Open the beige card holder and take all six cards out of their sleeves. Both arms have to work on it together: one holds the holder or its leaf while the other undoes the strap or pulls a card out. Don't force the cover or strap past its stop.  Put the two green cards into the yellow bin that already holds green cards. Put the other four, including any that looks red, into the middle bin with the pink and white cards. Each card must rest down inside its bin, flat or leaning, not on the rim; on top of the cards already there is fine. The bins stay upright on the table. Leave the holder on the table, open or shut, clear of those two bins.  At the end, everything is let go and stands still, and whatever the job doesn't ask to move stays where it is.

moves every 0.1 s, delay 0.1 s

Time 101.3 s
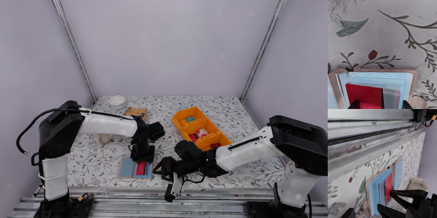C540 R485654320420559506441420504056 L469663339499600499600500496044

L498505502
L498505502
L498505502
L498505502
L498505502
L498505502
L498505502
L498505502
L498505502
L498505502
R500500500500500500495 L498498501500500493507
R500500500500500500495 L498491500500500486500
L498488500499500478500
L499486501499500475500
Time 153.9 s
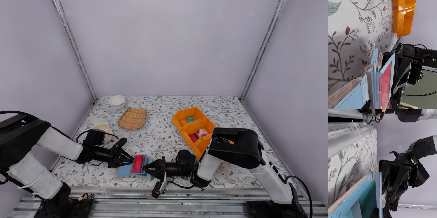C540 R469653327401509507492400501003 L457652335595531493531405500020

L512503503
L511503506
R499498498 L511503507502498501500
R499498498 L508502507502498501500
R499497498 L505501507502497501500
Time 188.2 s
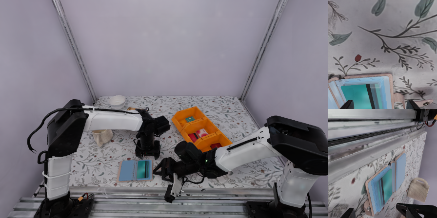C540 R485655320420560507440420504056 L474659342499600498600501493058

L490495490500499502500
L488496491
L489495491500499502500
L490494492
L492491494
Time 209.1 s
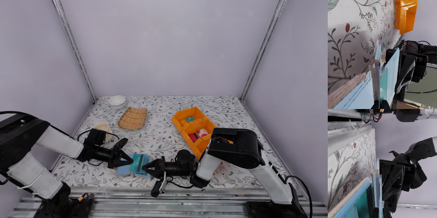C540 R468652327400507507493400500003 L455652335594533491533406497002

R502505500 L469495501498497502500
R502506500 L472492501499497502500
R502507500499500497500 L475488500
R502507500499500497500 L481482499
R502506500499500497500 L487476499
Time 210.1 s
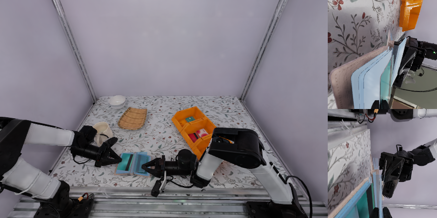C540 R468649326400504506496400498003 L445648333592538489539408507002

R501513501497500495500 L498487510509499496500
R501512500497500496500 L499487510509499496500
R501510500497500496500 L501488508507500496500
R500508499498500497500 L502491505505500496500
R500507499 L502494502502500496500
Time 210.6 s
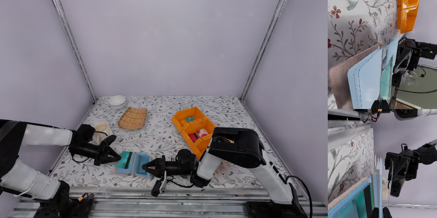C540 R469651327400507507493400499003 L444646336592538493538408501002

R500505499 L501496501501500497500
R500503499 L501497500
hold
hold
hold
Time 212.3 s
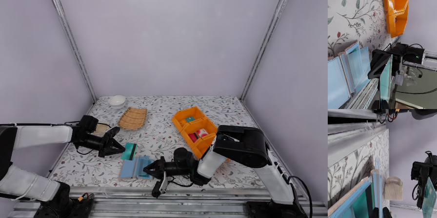C540 R470657327403523506477403505003 L451637342592538494538407497002

R497495502503500490500 L536492543507486512500
R495492503503500493500 L528492540507487510500
R495492503503500493500 L528493544508486510500
R495492502503500492500 L528497545508485511500
R495492502504500491500 L535499546509485512500
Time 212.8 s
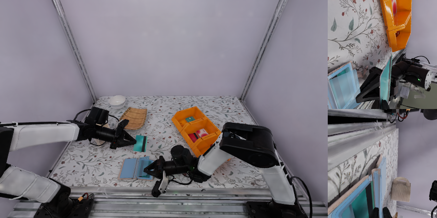C540 R470659327406534506467406506003 L463635350588548503548412496001

R495490502504500493500 L528497539509487509500
R495490501504499493500 L527498542508488507500
R495491501503499492500 L527499544507489506500
R495492501503499491500 L534499548507490506500
R496492501503499493500 L529498539507492504500
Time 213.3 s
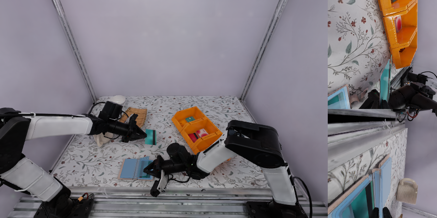C540 R469659327410542505458409506003 L475636361583555511556417496001

R498494501503499492500 L528499539507492503500
R499495501503500491500 L528500540507492503500
R499496501502500489500 L535501545507493503500
R499497501502500490500 L529500538507494503500
R500497501502500492500 L529500538506494502500
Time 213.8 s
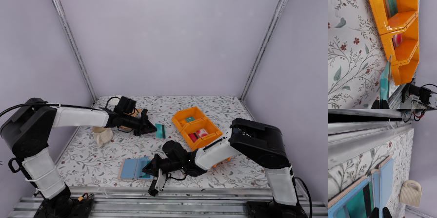C540 R468659327413549505451413505003 L486638371581557515559419495001

R501498501502500494500 L529501539506493503500
R502498501502500495500 L535502543506493503500
R502498501502500496500 L528504534505494503500
R500498501502500496514 L526507532504494504500
R499499501501500496511 L526508534503493504500
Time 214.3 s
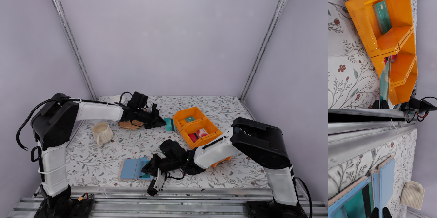C540 R468659327414551505449414505005 L496638381580557519559420493001

R498499501501500497509 L533507541504493504500
R496496500 L527507533504494504500
R494496500 L525509530503494505500
R492497499 L522508527502494505500
R491497499 L524506530503494504500
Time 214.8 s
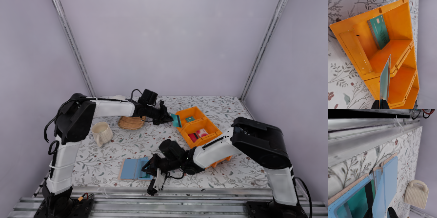C540 R468659328416554507447416505014 L507640392578558522561421493001

R492499499 L522508527503494504500
R494503498 L515510520502494504500
R495506497501499498506 L512509518502494504500
R495507497501499498506 L510507516502495504500
R495508497 L511504516503495503500
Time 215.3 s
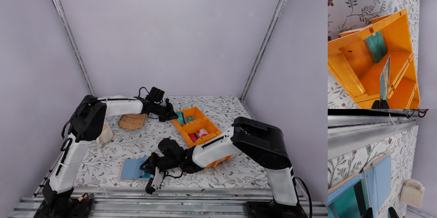C540 R466657329415552508448415505019 L513641398577560523562422493001

R495509497 L510505515503495503500
R495509498 L509507513502495503500
R495508498 L509507513502495503500
R495508498 L509507514502495503500
R496507497 L507507512502495503500
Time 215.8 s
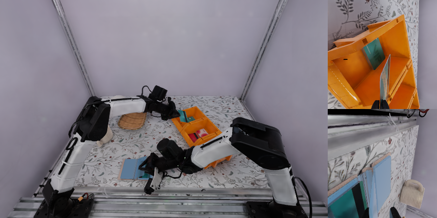C540 R465658329415552508448415504019 L516641401577559524563422493001

R496508497 L505507509502496503500
R497508497 L503507507502496503500
R497508497 L503507506502496503500
R498507497 L503507506502496503500
R500505498 L503507506502496503500
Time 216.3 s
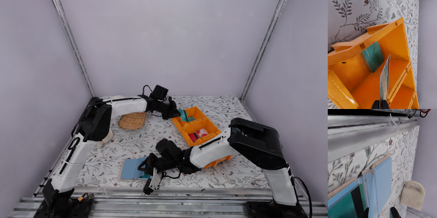C540 R465660328416553507447415504019 L517641402576560525563423493001

R500501499 L502507505502496503500
L501504504501497502500
L500498504
L500494504
L500494503
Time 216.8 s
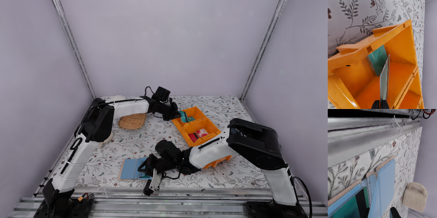C540 R465660328416554507446416504019 L517644403573562528566425494001

L500497501
L500498501
L500498501
L500498501
hold
hold
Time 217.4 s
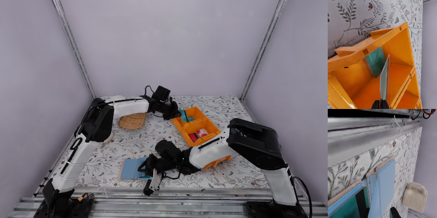C540 R465660328416554507446416504019 L518643403573562529565425494001

hold
R496497500499500500519 L503505502500503500500
R492495500500500500519 L506510505500506500500
R489492501500500500532 L511519507500506500500
R490493500499500500521 L513527505499505501500
R490495499499500498536 L513532503499504502500
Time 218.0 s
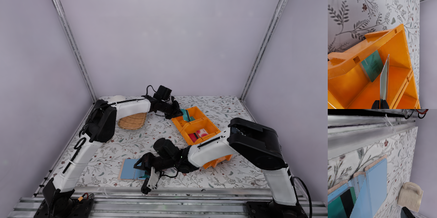C540 R461656329415552507448414503057 L521645406575560527564423492001

R490496499499500497523 L515531502500503502500
R487495499499500499515 L515525502
R485496499499500501500 L515521502
R483499499499501505500 L511514500
R481500500499501508500 L507508498
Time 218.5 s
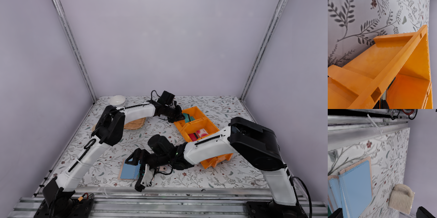C540 R455652329414550506450413501079 L526655409575561526564424492001

R477499500499501512500 L502504497500501501515
R472494502499501516500 L502501498501501501515
R464490503499502520500 L495493495501501501512
R459489502499501523500 L488486493
R469490500499501519500 L477477488
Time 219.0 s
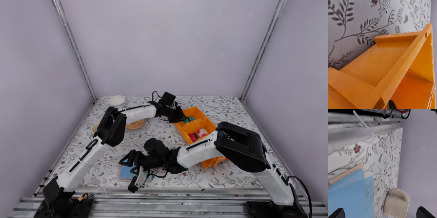C540 R446654330408538507462407501079 L525657408575562525565424493015

R482489500499501513500 L469463485
R494489500498501508500 L469458485
R501486501498501504500 L469459481502502503509
R506486500498501502500 L469462477502502506509
R510485500498501500500 L467469469500502511506
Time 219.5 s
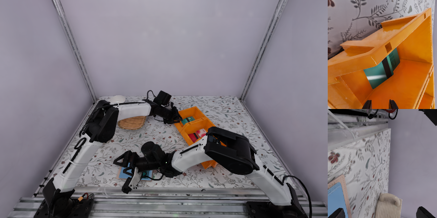C540 R442654330405530507470405500079 L516650400572566522569427494023

R522483499498501497494 L465476463498502514510
R532481499497501494494 L465481461498502516510
R539477498498501492492 L463487457497502518506
R530478499499501495500 L472492464498502515500
R533486502499501492488 L472493463497502515509
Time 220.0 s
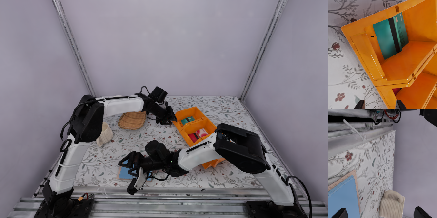C540 R450650327407537506463407502071 L505645388560578518579439495033

R538496502499501489488 L469493462497502516509
R547504500498501485488 L463493457496501518506
R539500500499500488494 L469491465497501514500
R538499500499500490500 L469488464498502514510
R540502499499500490500 L467491463497502515510
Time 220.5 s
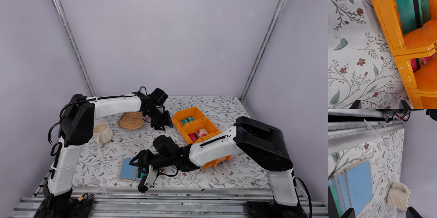C540 R461648327412547507453412503056 L498643377549586514587451496045

R549509497499500488500 L461495456496502518506
R539506498499500490500 L468495464497501515500
R533505494499500494500 L467497463497501515509
R529507490499499496500 L466501463496501517509
R533513486499500496500 L461506458495501519506
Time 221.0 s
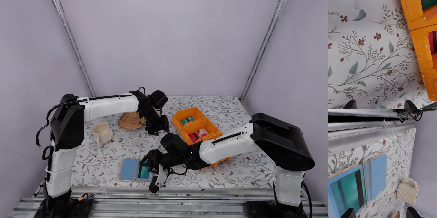C540 R473651326418557506443418504056 L490642365534593509594466496059

R532511485 L461511456495501519500
R528505485500500500500 L461515456495500519500
R526501488501500501500 L461518457496499519500
R518497491 L469512470497498514500
R510494495502500503500 L471514473498498513500
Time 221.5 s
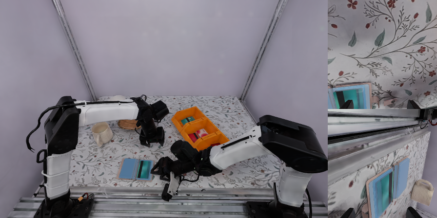C540 R485658321422562505438421506056 L481649351515599502599485493059

R504492498502501503500 L474512478498498511500
R503493499502501503500 L474514478499498511500
R503494499 L477512478499498510500
R504494499 L480509482499498509500
R503495499 L482506486500498508500
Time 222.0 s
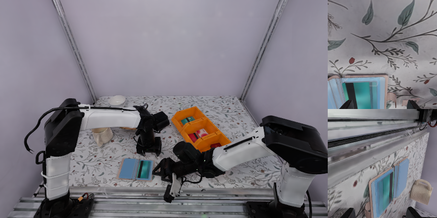C540 R485657320421560505440420505056 L476656344505600499600495493059

R501496500 L483504489500498507500
L482506488500498507500
L482506488499498507500
R501502500 L482506489499498507500
R501502500 L483506489500498506500
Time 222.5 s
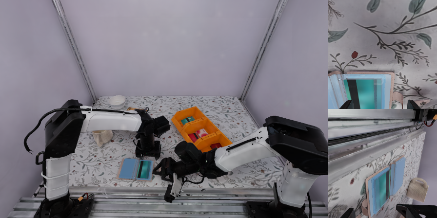C540 R485655320419559507441419504056 L475657341501600499600499493059

R501502500 L483506489500499507500
L484505491500499506500
L487501494500499505500
L486501496500498504500
L486501496500498504500
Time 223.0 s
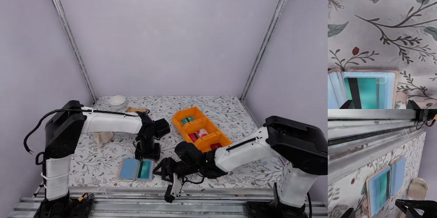C540 R485655320420559507441419504056 L474659340499600499600501492059

L486501496500498504500
L488500496500498504500
L492497498
L495495499
L497495499
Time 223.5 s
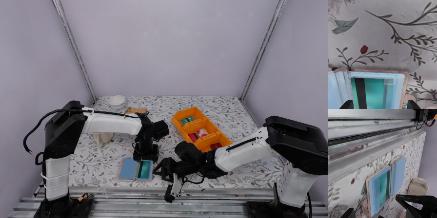C540 R485655320420559507441419504056 L471660339496600499600504494059

L498497498
L498500499
hold
hold
hold
